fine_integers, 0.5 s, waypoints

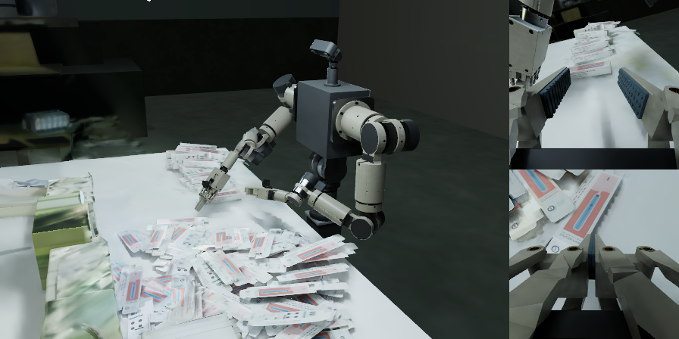R 562 -64 47, 65 17 -74, 24 -97 -1, 0. L 345 2 119, 17 -96 -24, -96 -11 -25, 53. Camera 944 1677 861, -32 -88 -34, -94 34 0
56211,-6351,4739,-28290,-3423,-10838,0,34460,186,11925,13960,-15103,13610,5334

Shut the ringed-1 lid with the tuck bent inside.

56321,-6680,7307,-28280,-3400,-10838,0,34440,181,11989,13937,-15156,13643,5370
